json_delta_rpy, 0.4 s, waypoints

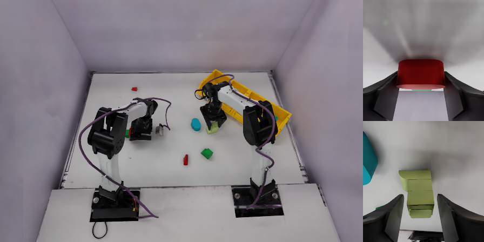R 341 -150 45, 1 0 -100, 28 -96 0, 48. L 318 264 19, -1 27 -96, -100 -2 0, 63. Camera -159 38 931, 51 -2 -86, -2 -100 1

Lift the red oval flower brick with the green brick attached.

{"right": {"position": {"x": 1.9, "y": 7.5, "z": 51.0}, "rotation": {"roll": 3.7, "pitch": -5.2, "yaw": -0.2}}, "left": {"position": {"x": -0.4, "y": -0.8, "z": 41.0}, "rotation": {"roll": 0.0, "pitch": 0.0, "yaw": 0.3}, "grip": 0.23}}
